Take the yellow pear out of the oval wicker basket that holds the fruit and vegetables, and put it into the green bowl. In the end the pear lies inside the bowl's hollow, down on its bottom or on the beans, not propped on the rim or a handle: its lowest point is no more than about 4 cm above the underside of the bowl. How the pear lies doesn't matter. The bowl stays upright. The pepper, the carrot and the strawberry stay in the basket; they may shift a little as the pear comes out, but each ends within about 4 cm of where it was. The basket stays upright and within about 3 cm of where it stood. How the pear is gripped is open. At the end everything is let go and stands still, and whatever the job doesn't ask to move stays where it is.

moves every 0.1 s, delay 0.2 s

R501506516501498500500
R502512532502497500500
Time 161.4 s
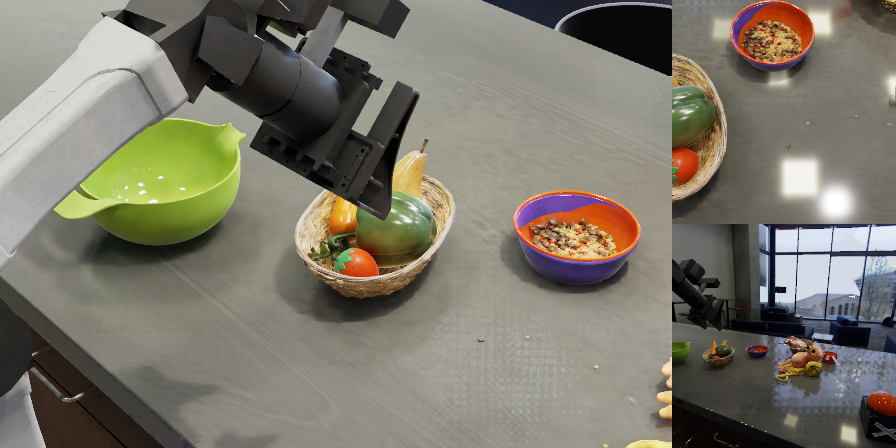C533 R505636467555567550568498427074

R502523553502494502495
R504540564501492506495
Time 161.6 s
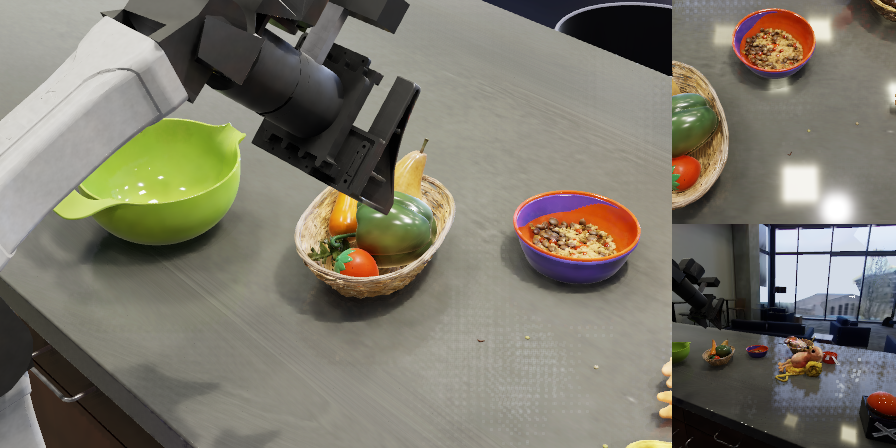C533 R506635470556564552569499428074

R507552571500491508500
R505557572500489508500
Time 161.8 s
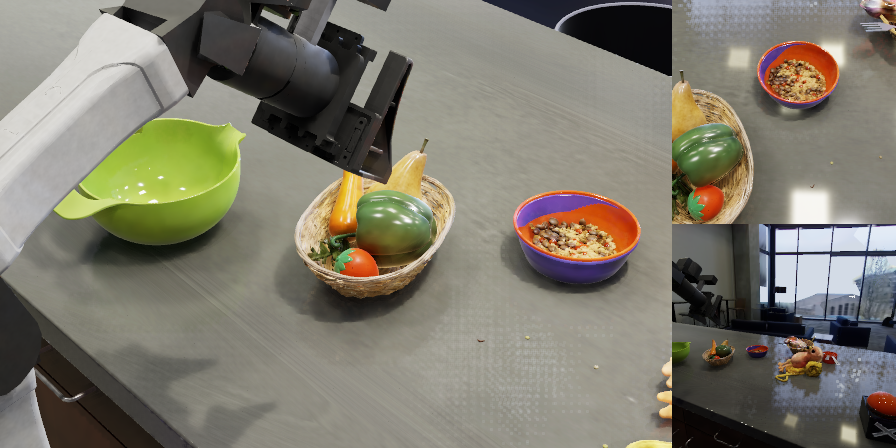C533 R506634479556559559572501431069

R503556572500487508500
R502555572501486508500
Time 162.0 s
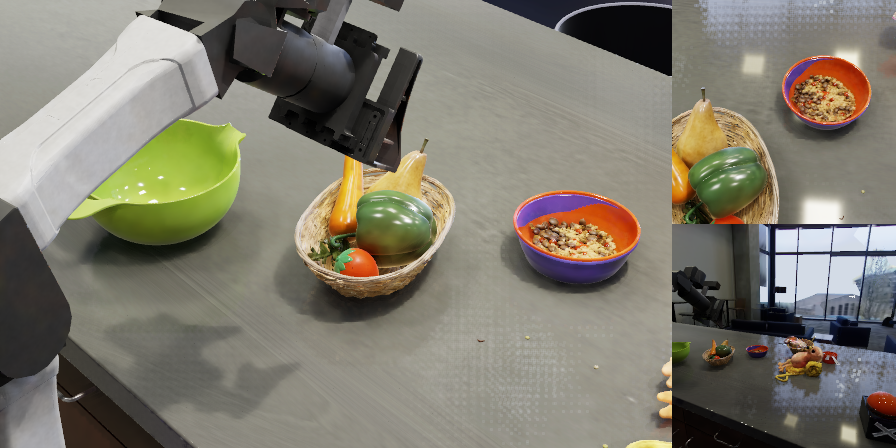C533 R509639491553558563575503434068

R503554567500488508494
R504548563501489507494
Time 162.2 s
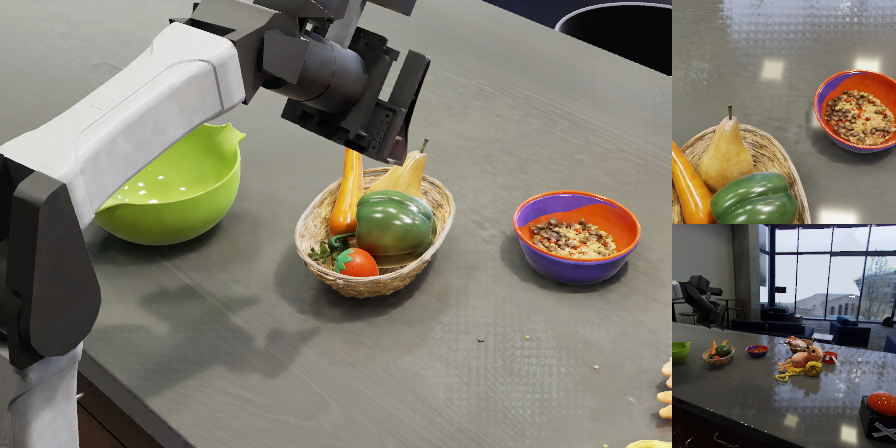C533 R511645503548556567579505439068

R504537551501492505495
R504529541501494503500
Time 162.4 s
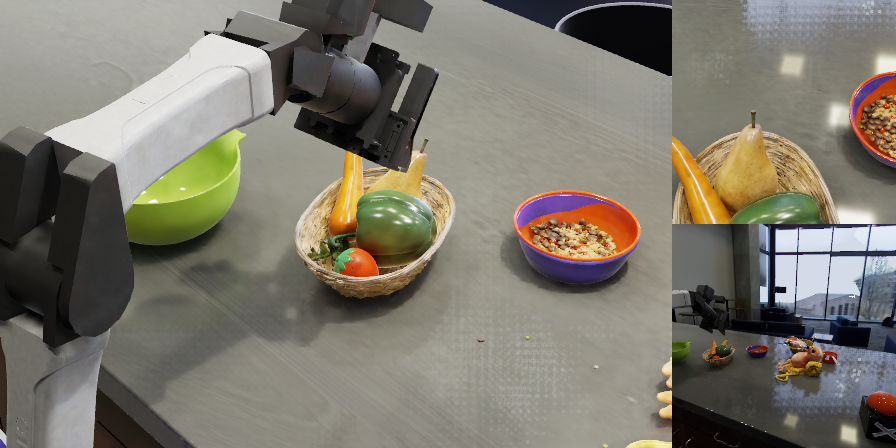C533 R513655516541558571583509445059

R501520525500496503500
R498515515499498502500
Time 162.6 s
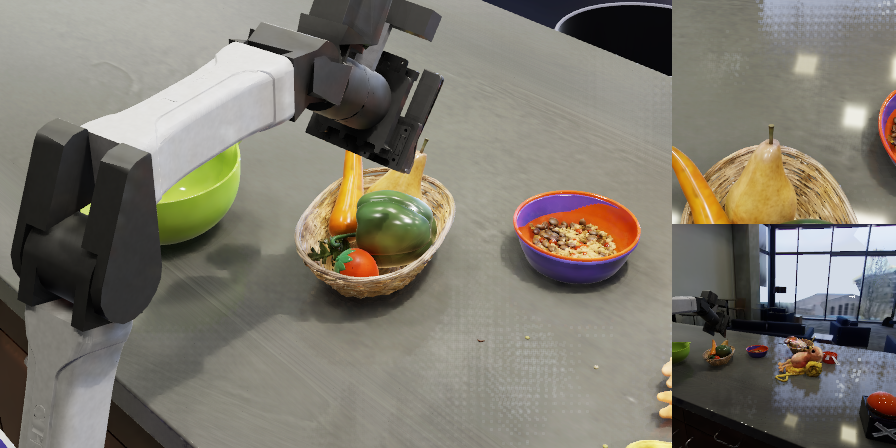C533 R514658521539557573584510447061

R497512508498498502500
R497511507498498502500
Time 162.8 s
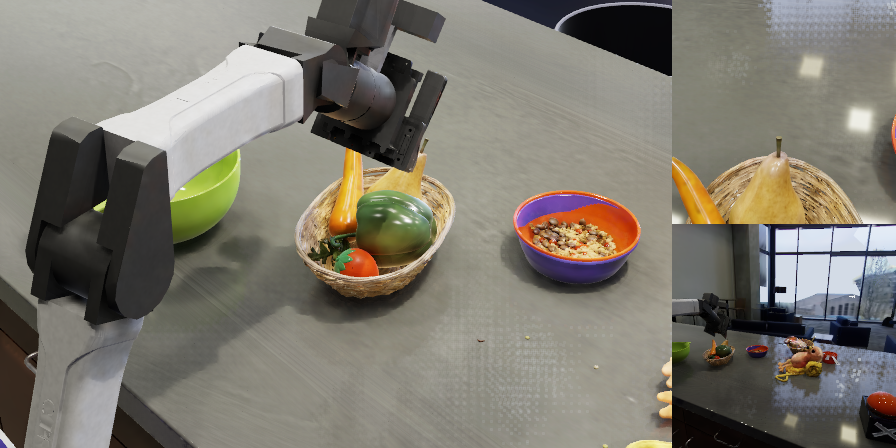C533 R515660525538556573585511448061

R497513507498499502500
R497516506497499503500
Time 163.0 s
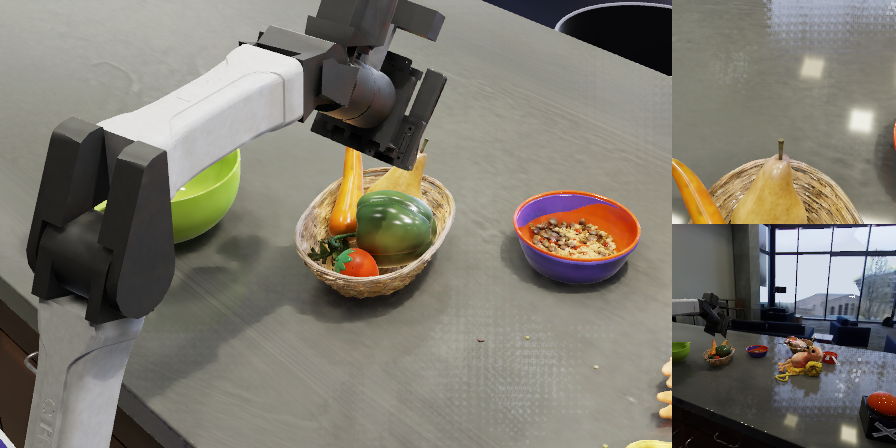C533 R515659525538556574585511448061

R497517505497499503500
R498512503
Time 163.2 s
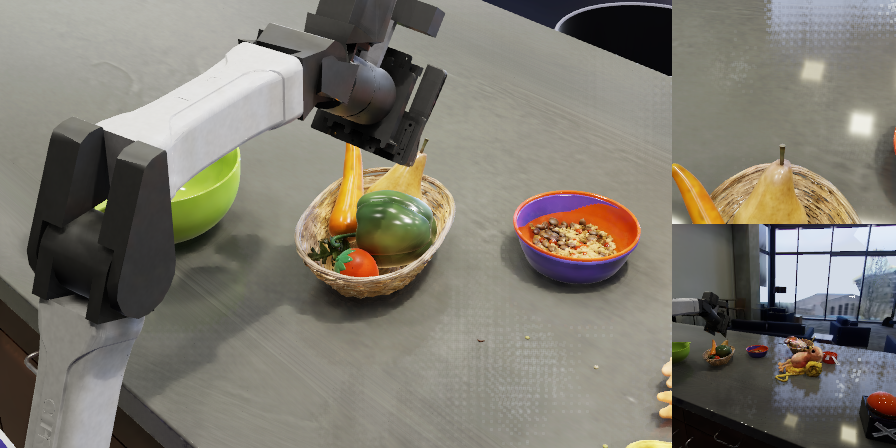C533 R514659525538556574585511449061

R498504500
hold
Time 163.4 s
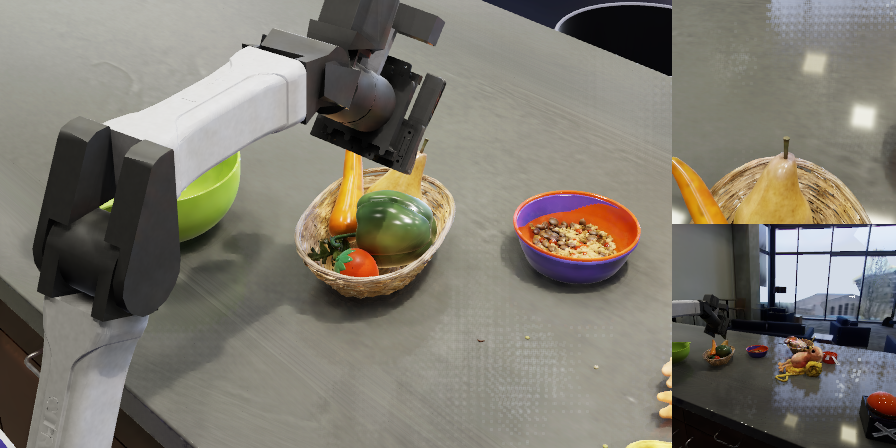C533 R514662527536558573585511449061

hold
hold
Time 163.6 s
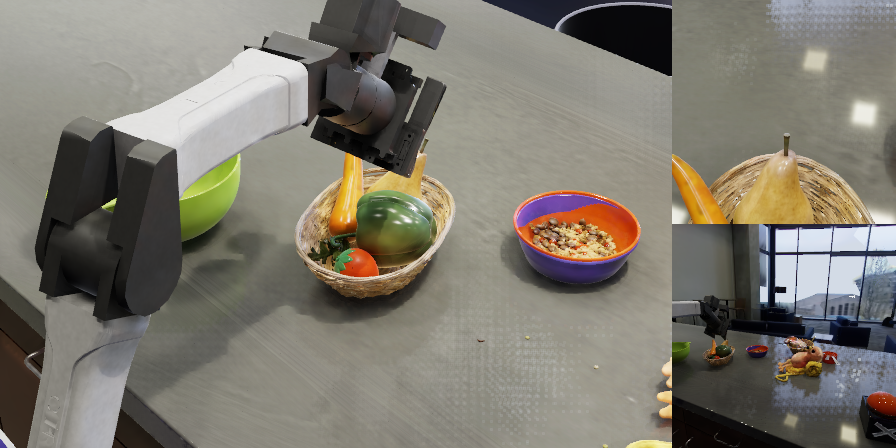C533 R514663527536558573585512449061

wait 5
R505506511
R510512523
R515521534
R517531537
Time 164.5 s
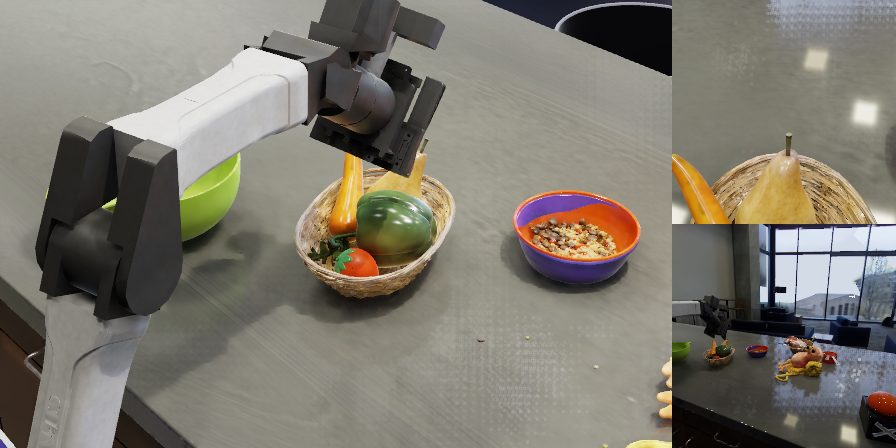C533 R514662528536558573585512449061

R517533533498500501500
R516529528
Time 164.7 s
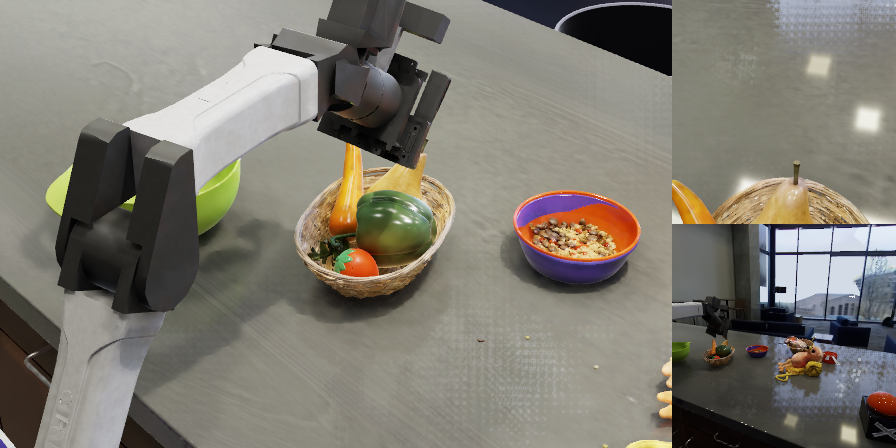C533 R516665534535557574586512450061

R514522523
R512518520
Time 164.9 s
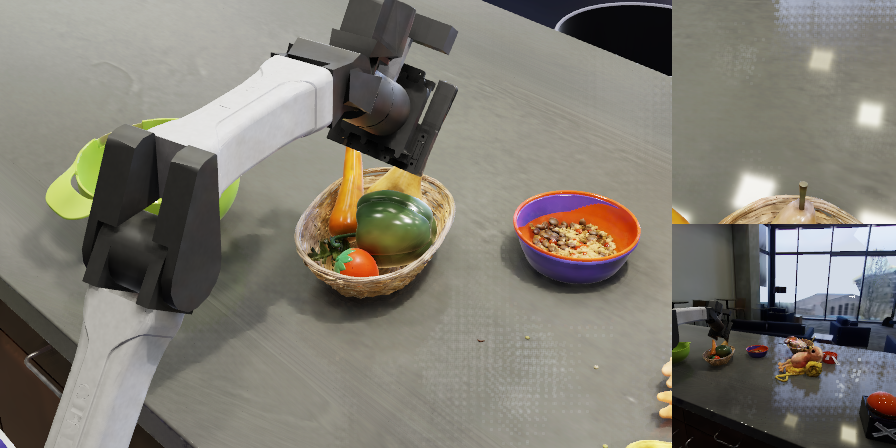C533 R519671539534558574586513450061

R510516515
R508517511
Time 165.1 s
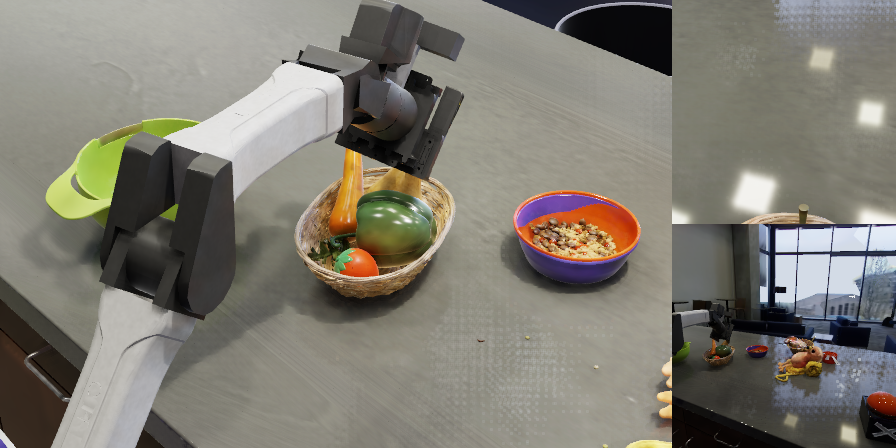C533 R520674543534558574586513450061

R506514507
R505510504
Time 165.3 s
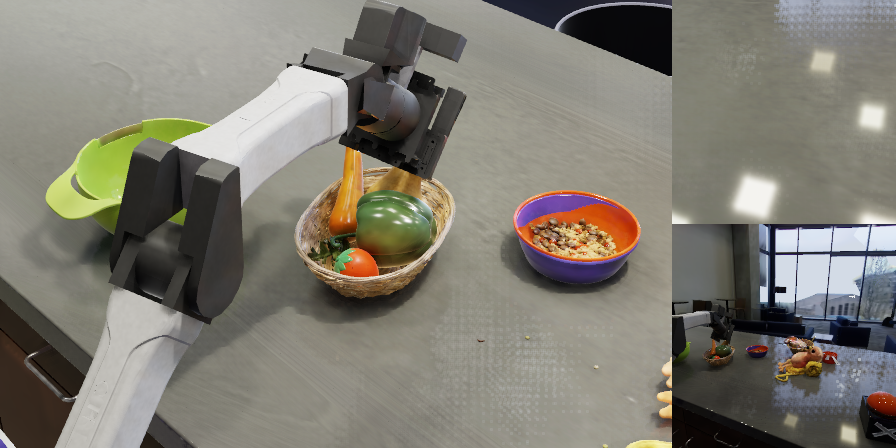C533 R521675545534558574586513451061

R505507503
R505506503
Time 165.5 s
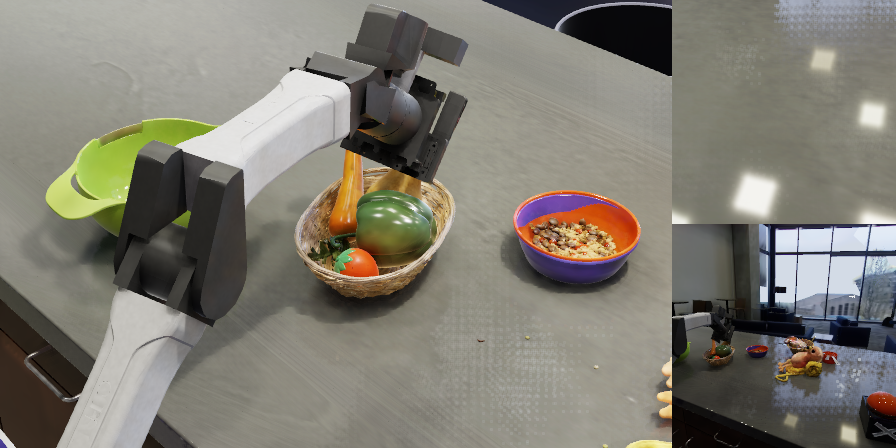C533 R521677546534558574586513451061

R505507502
R504509502
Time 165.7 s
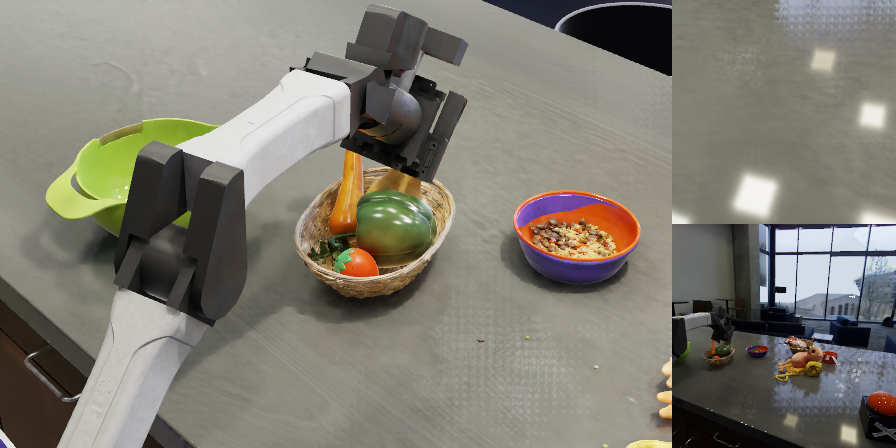C533 R522676546534558574586513451061

R503509501
R503506500
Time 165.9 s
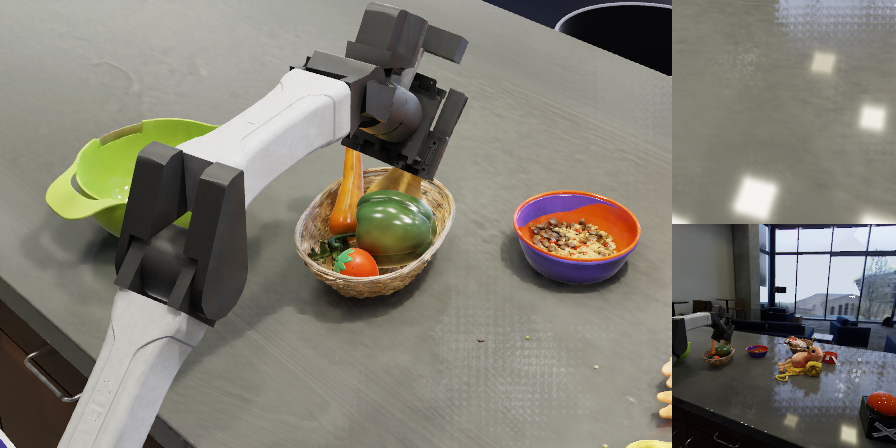C533 R522676547534558574586513451061

R502501500
R502497500
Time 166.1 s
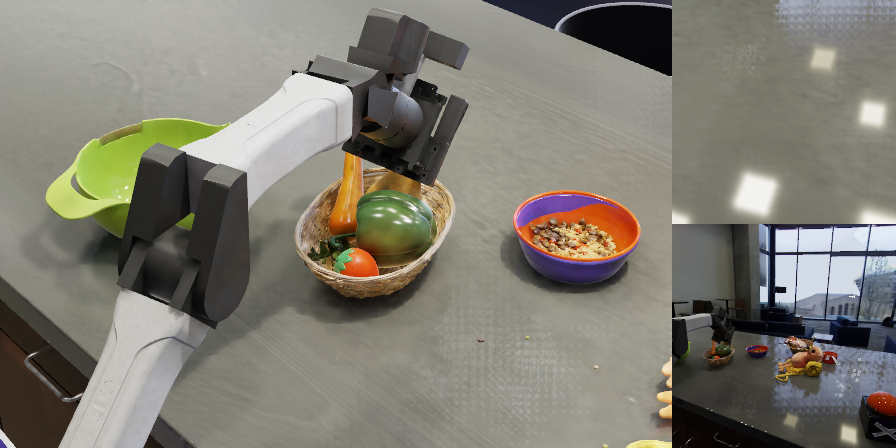C533 R522678547534559574586513451061

R502497500
R501498500
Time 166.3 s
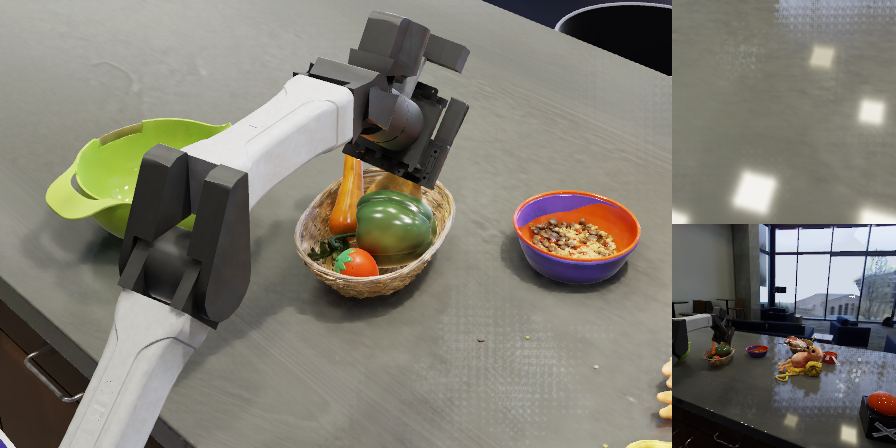C533 R522679547534559573586513450061

hold
hold
